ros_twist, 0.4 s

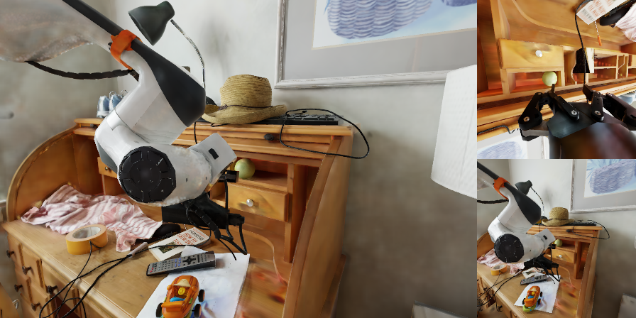R 670 -242 295, 84 48 -24, -48 88 7, 72. Camera 236 -662 454, 77 61 -20, 62 -78 0

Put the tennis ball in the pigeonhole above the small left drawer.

twist: {linear: {x: 0.031, y: -0.014, z: 0.002}, angular: {x: 0.04, y: -0.14, z: 0.04}}
gripper: {position: 0.072}
